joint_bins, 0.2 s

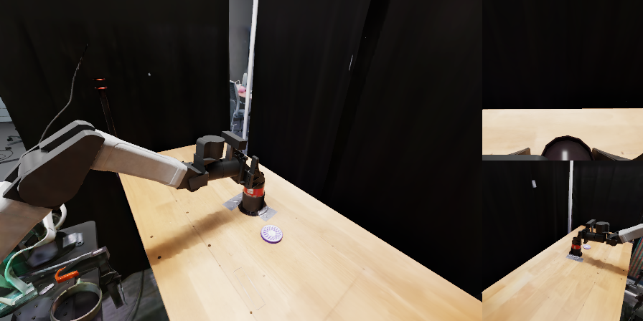R joints 12 139 102 29 9 1, 675 119 128, 99 6 -14, 6 -100 1, 74. Camera 321 -329 480, 49 74 -47, 85 -53 5

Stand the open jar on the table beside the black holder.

128 128 129 128 128 128 255
